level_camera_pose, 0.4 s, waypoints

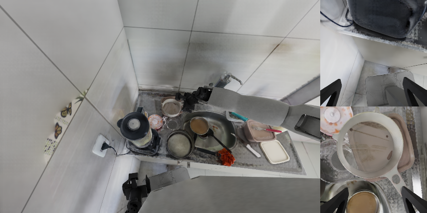R 157 720 418, -35 91 22, 22 -15 96, 79. L -125 778 -19, -8 76 64, 99 -1 13, 90. Base. Head -15 61. Camera 1035, 0 87 49, 100 0 0
R539680354465591522522485596079 L469695245492576564599499513090 B500500500 E500500

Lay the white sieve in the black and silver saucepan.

R546684363476595520488477597079 L469695245492576564599499513089 B499500500
